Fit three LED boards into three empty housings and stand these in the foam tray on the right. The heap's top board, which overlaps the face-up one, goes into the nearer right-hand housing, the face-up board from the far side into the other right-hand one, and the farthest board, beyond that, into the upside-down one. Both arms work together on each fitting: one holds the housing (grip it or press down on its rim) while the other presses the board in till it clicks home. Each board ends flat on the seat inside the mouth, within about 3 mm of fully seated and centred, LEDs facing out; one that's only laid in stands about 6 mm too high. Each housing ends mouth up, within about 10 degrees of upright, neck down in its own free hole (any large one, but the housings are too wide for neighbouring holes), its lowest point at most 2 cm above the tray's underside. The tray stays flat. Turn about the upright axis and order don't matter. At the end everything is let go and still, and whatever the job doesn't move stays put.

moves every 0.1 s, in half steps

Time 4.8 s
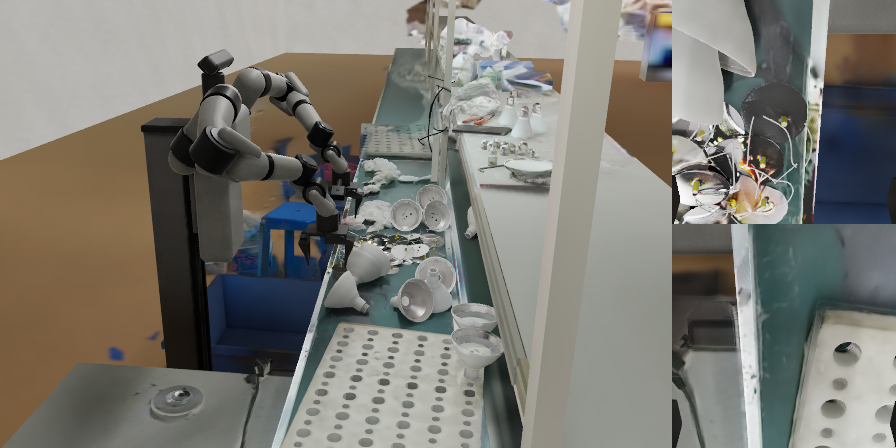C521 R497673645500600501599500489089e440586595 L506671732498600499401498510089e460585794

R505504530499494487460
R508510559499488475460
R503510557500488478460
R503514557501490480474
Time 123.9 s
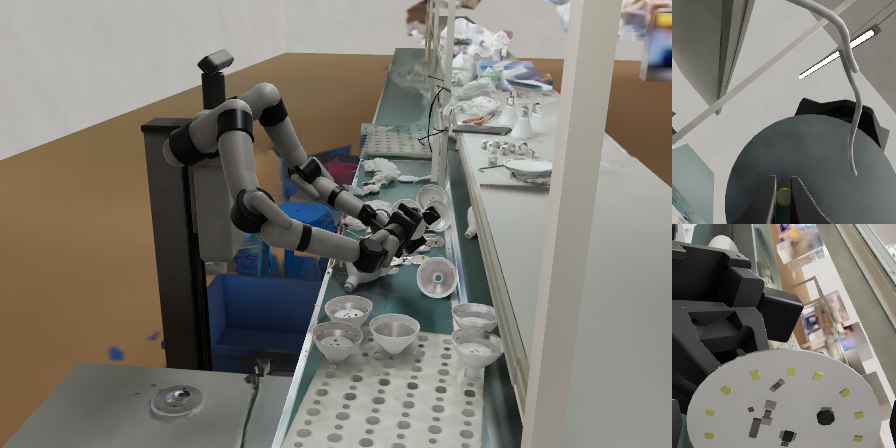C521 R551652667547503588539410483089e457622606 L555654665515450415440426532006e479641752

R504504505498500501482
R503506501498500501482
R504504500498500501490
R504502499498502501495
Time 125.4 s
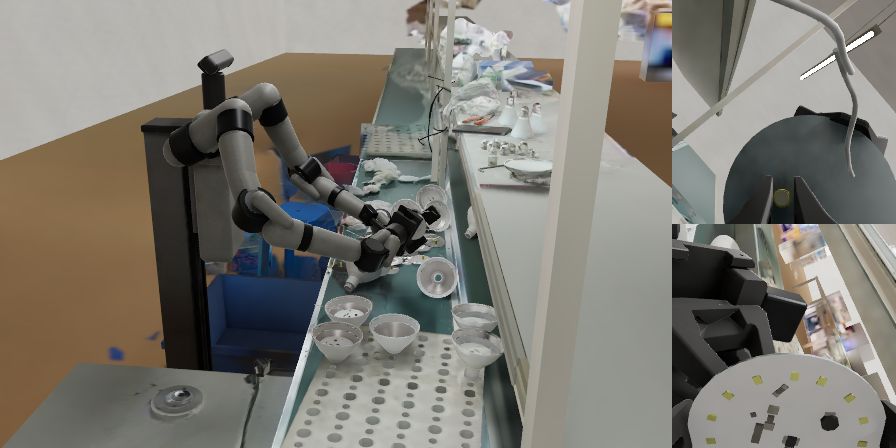C521 R552653667547504588539409484076e457622607 L556654666516450415440427532016e479641752

L500500500500500500516
R497494503
R499494503
R500494504
R499496503
R485498473
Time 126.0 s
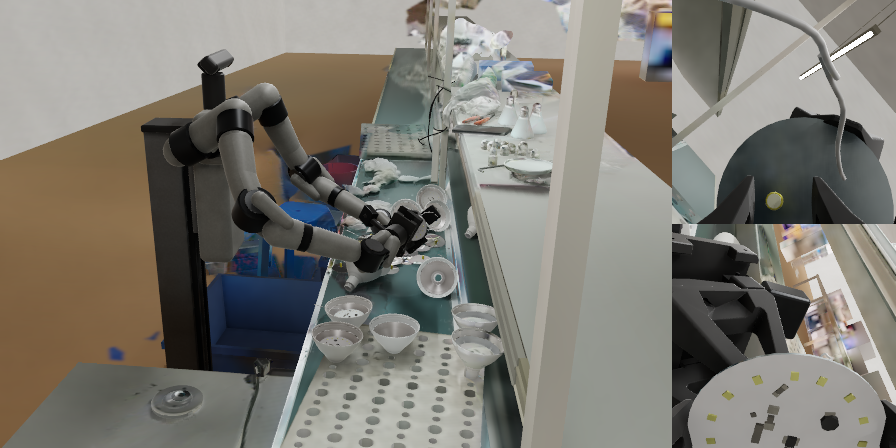C521 R552653667546504589539409484076e457622606 L556654666516450415440427532024e479641752

R473498446
R479500450
R492504458494512513500 L493506492508506486500
R494506462488518524500 L485510482515512473500
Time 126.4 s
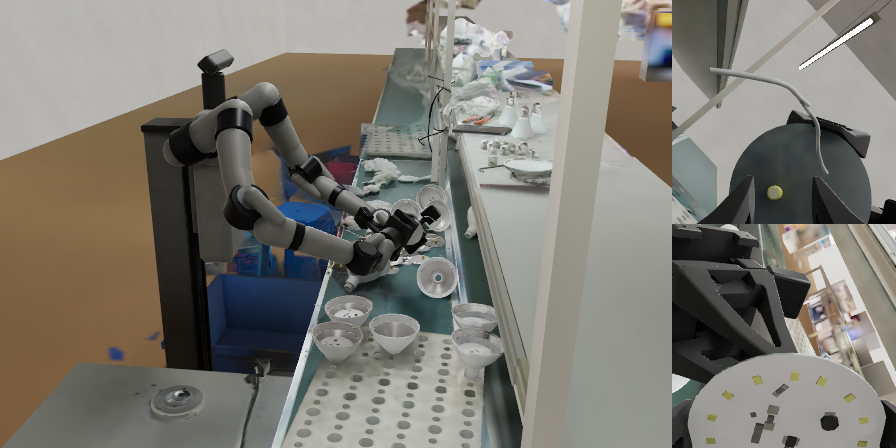C521 R548654660549509587544412484076e453618602 L555655665510452413436429531024e480640751

R489512461483520528500 L482510477519514467500
R496510446481524529500 L482508475517514468500
R494512451482522531500 L482510475517514468500
R493514453484520530500 L482512477517514468500
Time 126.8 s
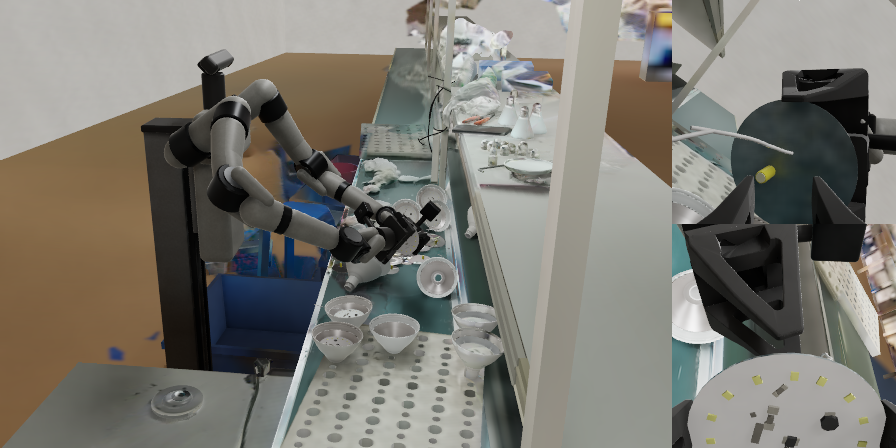C521 R547657652557530576560421486076e447606596 L551658660491464407424442530024e484635748

R495512455483520528500 L482512477517514468500
R495514455483520528500 L482512477517514468500
R494514457485520527500 L480514476519514467500
R493516455485522527500 L480514476519514467500
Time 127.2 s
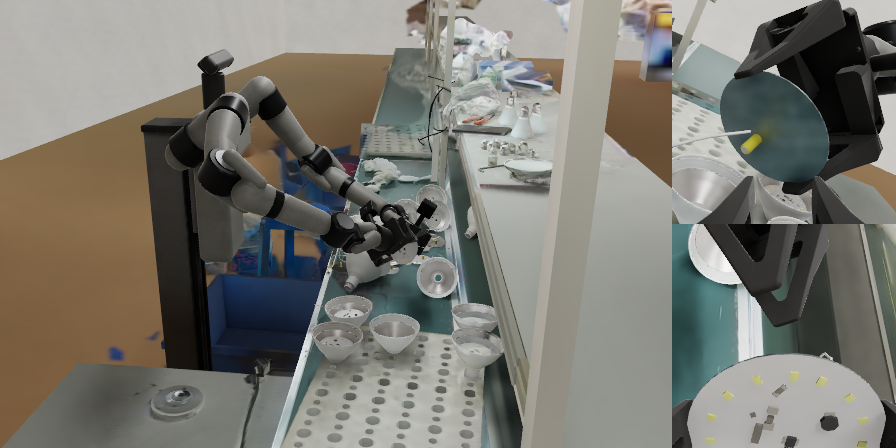C521 R546661643559550563573433484076e443597594 L547661656475481405415456531024e487631744

R492520458484522530500 L482514477517514468500
R492518458484520530500 L483516479517514468500
R495516459485520527500 L481516477517514468500
R493518460487520527500 L481516477517514468500
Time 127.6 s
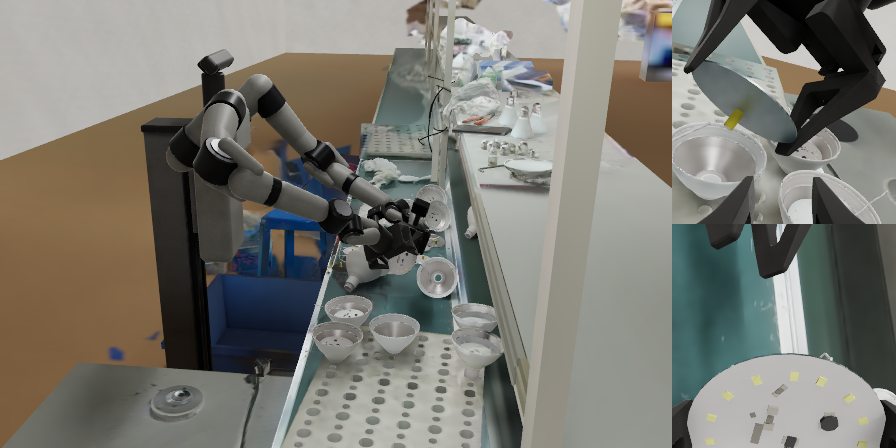C521 R544666635555569547583448479076e441591594 L543664652463500407411473536024e490627741

R492522462487518527500 L483516479517514468500
R492522462485520527500 L485518478517514468500
R493524464485520527500 L487518477519512467500
R492524469487518528500 L487518477519512467500
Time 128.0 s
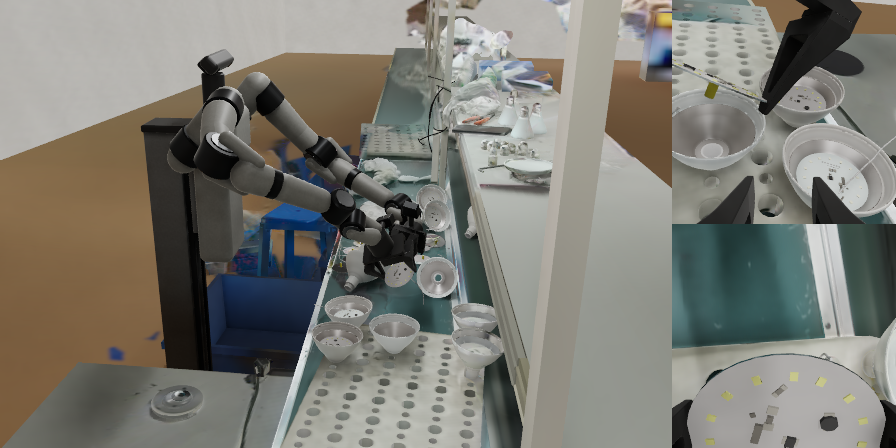C521 R542671625546583531588462472076e442589595 L539669648456522413410487543024e491623738

R494526472489518528500 L488516479517512466500
R493526466487520527500 L489516476517512466500
R494528468487518527500 L486516475517512466500
R495528470487518527500 L486514475517514466500
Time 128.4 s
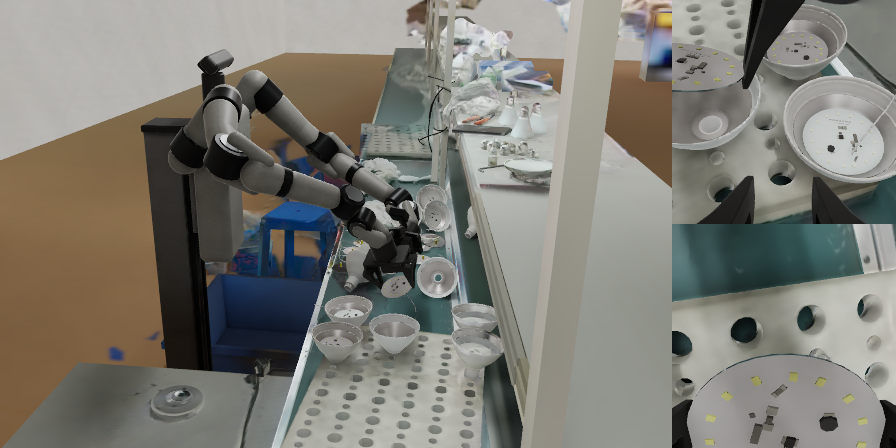C521 R540677618531593517589477461076e447590597 L535673644455543422414502551024e492619736

R494530468487518527500 L486514475515514466500
R494530468487518527500 L486516475515514466500e502490493
R494530468487518527500 L486516475517514466500e502490493
R496530472487518527500 L487518477517512466500
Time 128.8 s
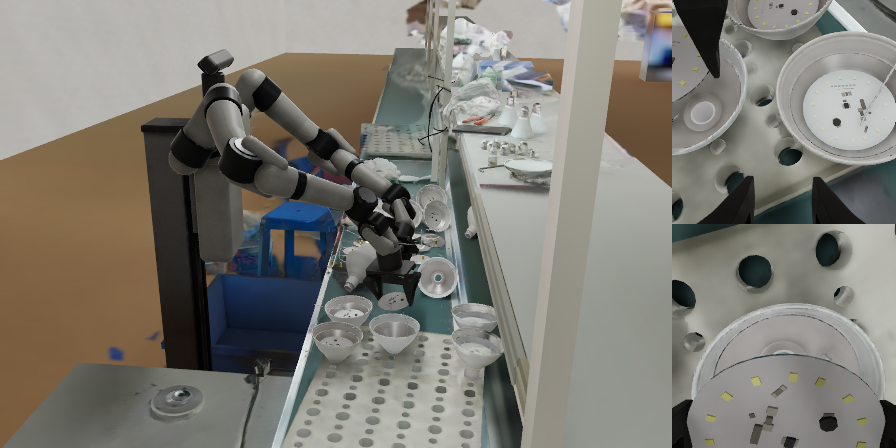C521 R538683610514599505586490451076e454593600 L532677639459562433422515561024e493616734

R496532472487516527500 L487520477517512468500
R496532474486516525500 L489518476517512468500
R498520488492510514500 L488516475517512466500
R503506501 L488516475515514466500
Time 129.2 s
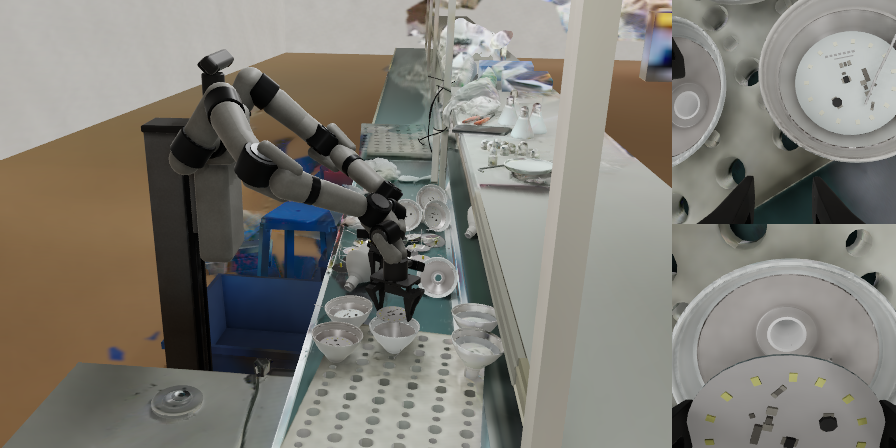C521 R537688606501600497582498443076e461596605 L528682636470579446433523571024e493612731

L491516478514512469500
L493514481511510474500
L494508483508508477500
L499502487505504485500
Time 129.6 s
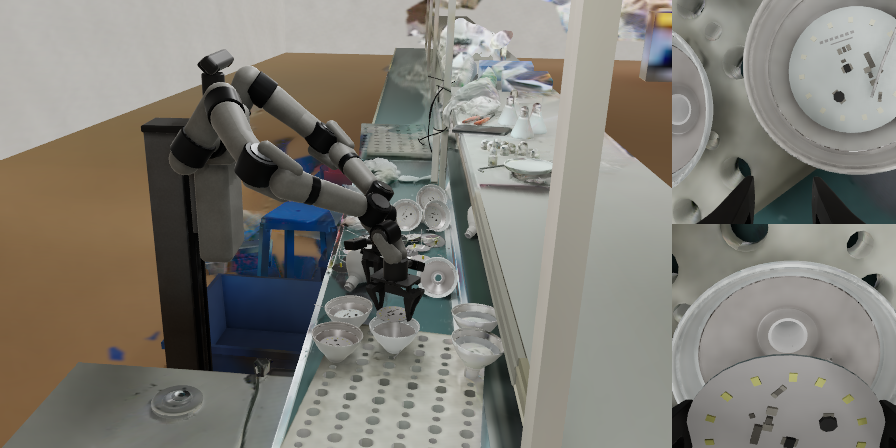C521 R537688606501600497582498443076e461596605 L526685633480587455442526577024e493610728

L498502490505502490500
L499506492505502490500
L498506490504504488500
L498504490504504488500
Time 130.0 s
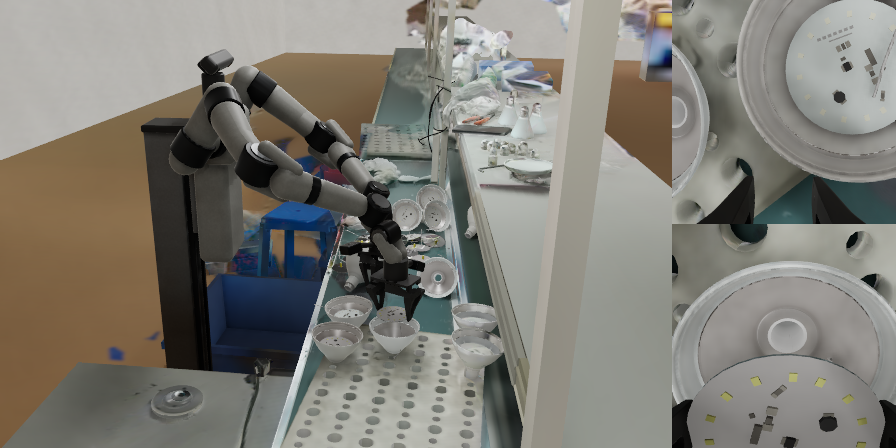C521 R537688606501600497582498443076e461596605 L526687632484590459446527580024e493609726

L498504490502504489500
L498504488502504489500
L499504492503502490500
L499498492
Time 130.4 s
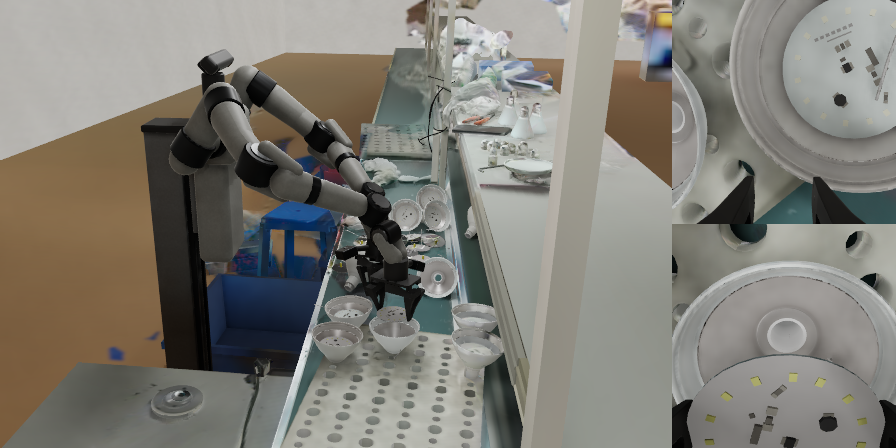C521 R537688606501600497582498443076e461596605 L525688631488592462449527582024e493608725

L502496495
L505498496
L503500497
L503500497
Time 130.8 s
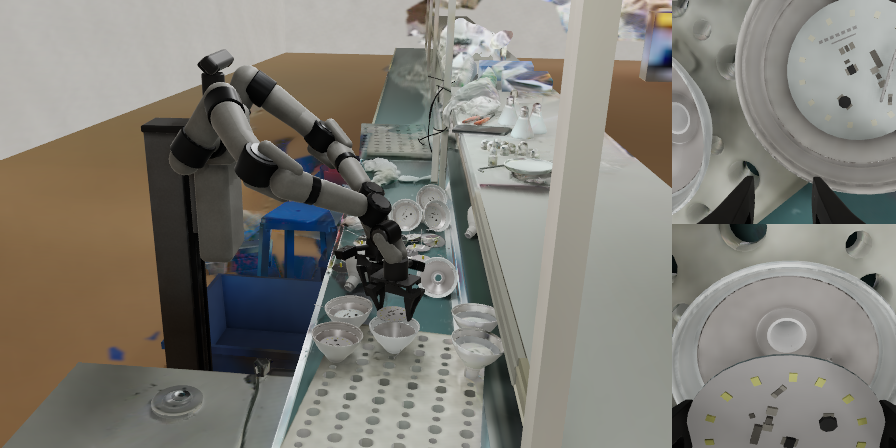C521 R537688606501600497582498443076e461596605 L525687630489592462450528582024e493608724

hold
hold
hold
R503516501499500503500
R507534502498500505500
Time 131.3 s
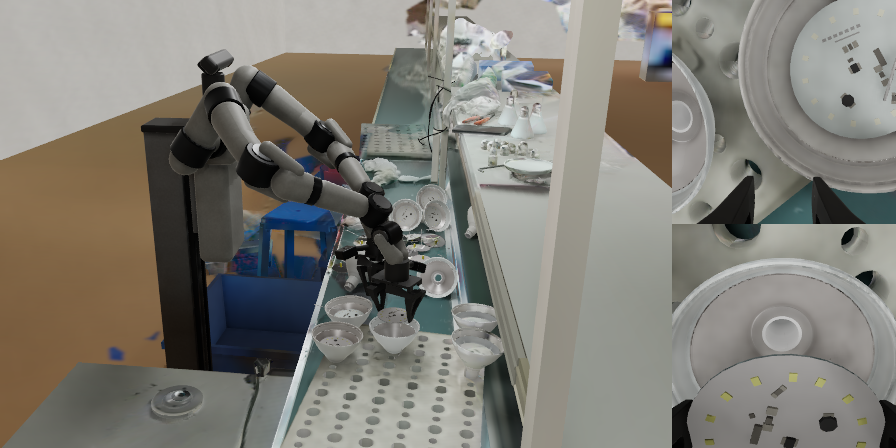C521 R538689605500600495582498443076e462597606 L525687630489592461450529582024e493608724

R503540507
R498538511
R500532506
R502530499
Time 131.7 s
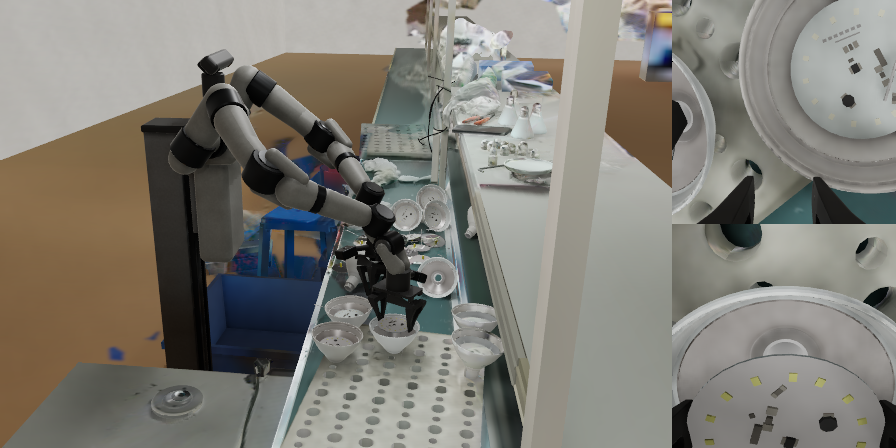C521 R538696606498600496582499443076e464601608 L525687630490592461450529582024e493608724

R503520501502500499514
R501510504502498499507
hold
hold
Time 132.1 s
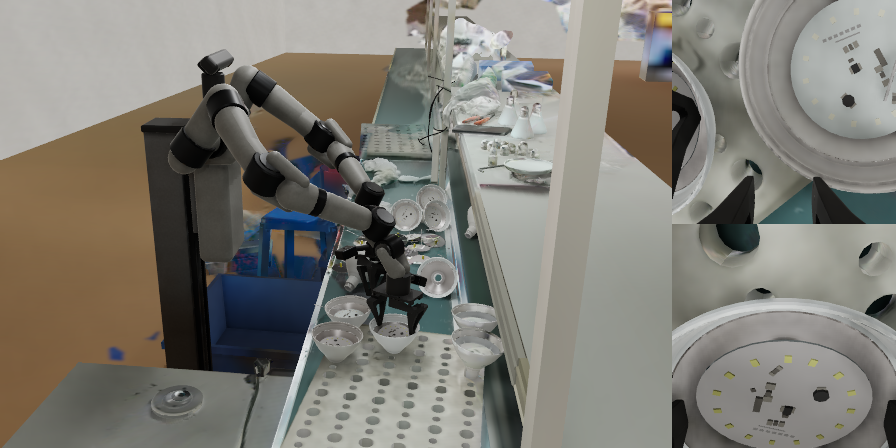C521 R538697606498600496582500443084e465602608 L525687630490592461450529582024e493608724

hold
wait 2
R500488500500500500488
R500474500500500500488
R498478501515502501476
